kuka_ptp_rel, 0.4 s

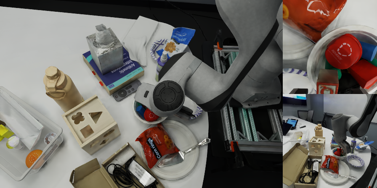R joints 11 10 12 -152 -35 146 32, 345 130 122, -5 -33 -94, 93 -36 8, 45. Camera 410 420 777, 2 -45 -89, -100 -5 1

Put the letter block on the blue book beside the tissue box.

PTP_REL {A1 0.04, A2 3.83, A3 -1.93, A4 0.49, A5 -4.99, A6 2.75, A7 3.51}
GRIP(44.9)
